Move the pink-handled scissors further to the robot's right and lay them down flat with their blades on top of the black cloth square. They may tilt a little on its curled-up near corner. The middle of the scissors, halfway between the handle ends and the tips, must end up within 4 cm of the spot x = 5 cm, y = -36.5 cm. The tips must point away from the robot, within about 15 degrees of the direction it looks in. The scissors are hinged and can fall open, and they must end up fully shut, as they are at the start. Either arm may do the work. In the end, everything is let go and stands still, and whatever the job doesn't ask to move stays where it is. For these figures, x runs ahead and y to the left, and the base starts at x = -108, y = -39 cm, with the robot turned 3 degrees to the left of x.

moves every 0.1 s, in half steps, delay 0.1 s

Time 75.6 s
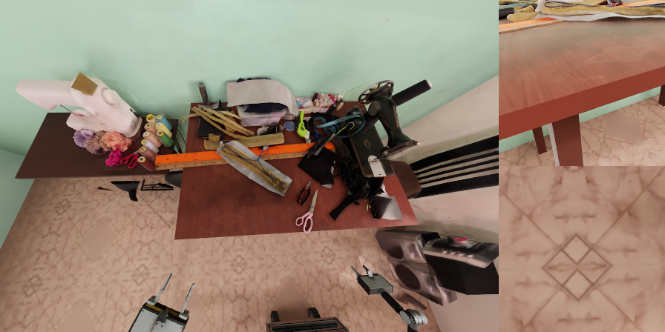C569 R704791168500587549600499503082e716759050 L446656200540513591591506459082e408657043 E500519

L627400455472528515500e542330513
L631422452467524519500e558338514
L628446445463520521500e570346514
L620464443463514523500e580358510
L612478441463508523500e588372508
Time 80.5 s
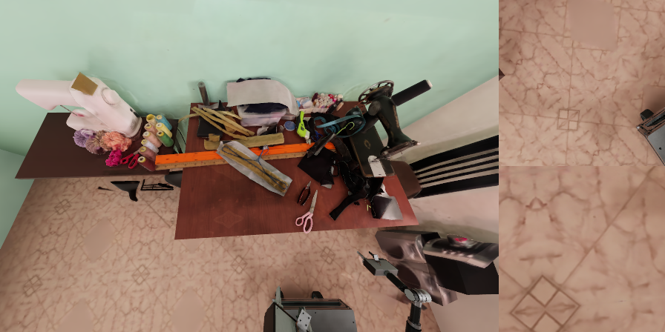C569 R723791190503587548600499496082e727759072 L535641192523592530580499441082e479575089 E500519

B519493494
B519493494
B519493494
B519494494
B519494494
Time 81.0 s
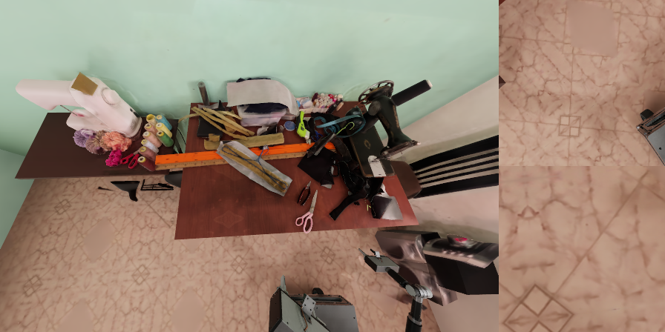C569 R727791195504587548600499494082e729759076 L539641199524592530580499439082e481575097 E500519

B519494493
B519494493
B519494494
B519494494
B519494494
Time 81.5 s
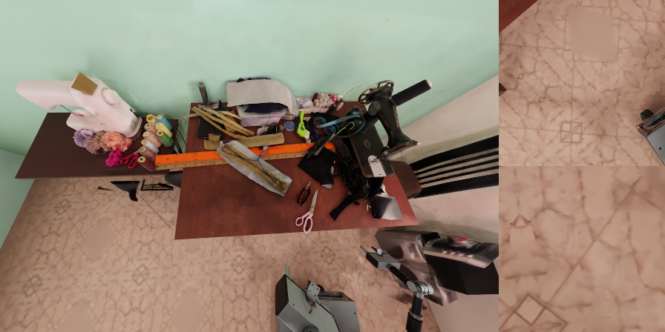C569 R732791199504587548600499493082e732759081 L544641207524592530579499438082e484575105 E500519

B519494494
B519493494
B519493494
B519493494
B519494494
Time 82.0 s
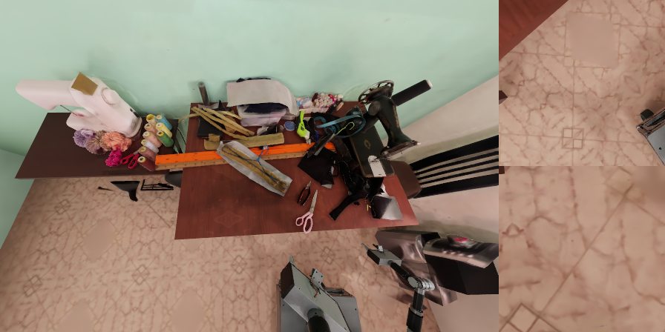C569 R736791203505587548600499491082e734759084 L548641213525592529578499437082e487575112 E500519

B519494494
B519494493
B518494494
B518494494
B518494494
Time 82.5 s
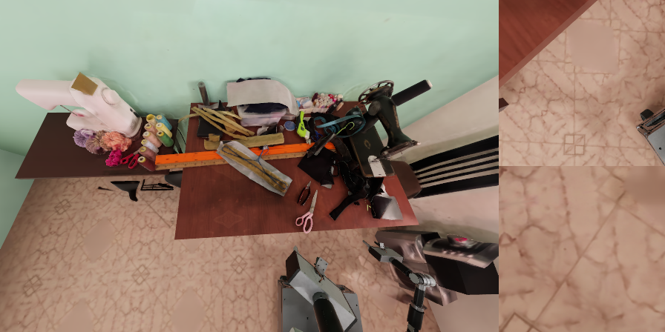C569 R740791207506587548599499490082e737759089 L552641220525592529577499436082e490575120 E500519

B519494494
B519494494
B519494493
B519494493
B519494494
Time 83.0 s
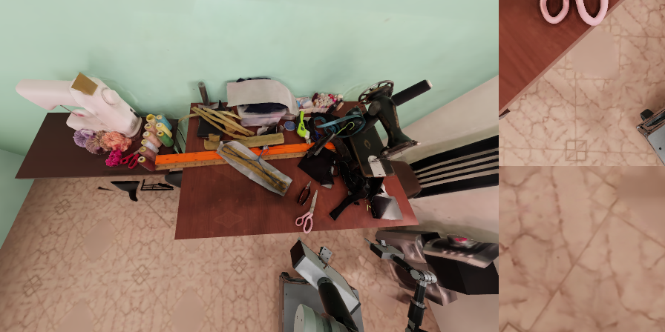C569 R744791212506587548599499488082e739759093 L557641227525592529576499435082e493575128 E500519

B519494494
B519493494
B519493494
B519493494
B519494494
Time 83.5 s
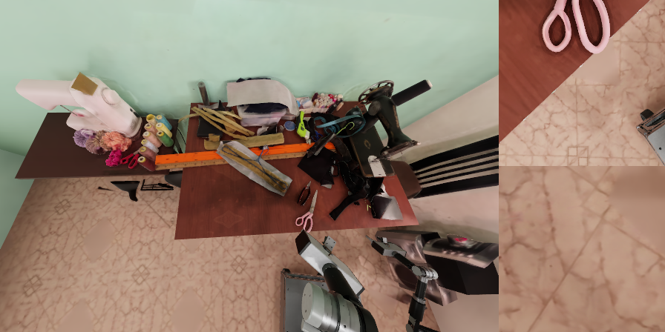C569 R748791216507587548599499487082e742759097 L561641233526592528575499434082e496575135 E500519

B519494494
B519494493
B519494493
B519494494
B519494494
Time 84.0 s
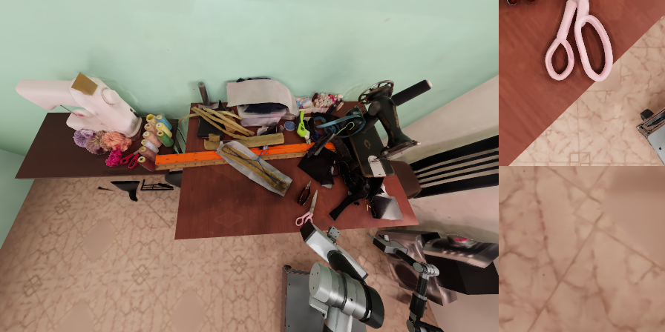C569 R753791220508587548599499486082e745759101 L566641240526592528574499433082e499575143 E500519

B519494494
B519494494
B519494494
B519494494
B519494494
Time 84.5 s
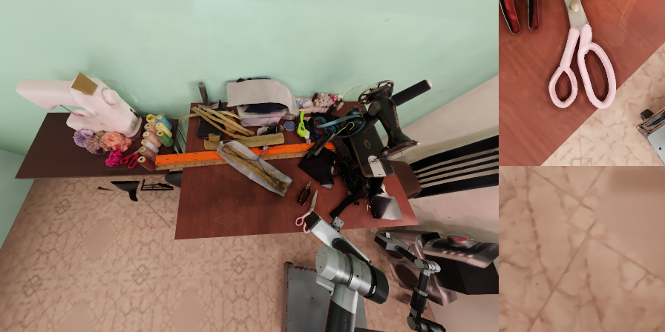C569 R758791224508587548599499484082e748759105 L571641247527592528573499432082e503575151 E500519

B519494493
B519494494
B519494494
B519494494
B514495495
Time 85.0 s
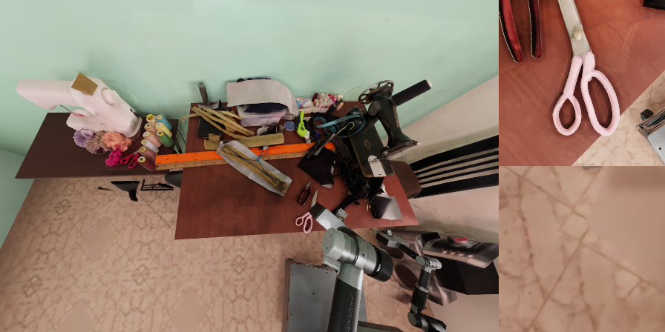C569 R762791227509587548599499483082e750759109 L576641253527592527572499431082e506575158 E500519

B509496497
B505498498
hold
hold
hold
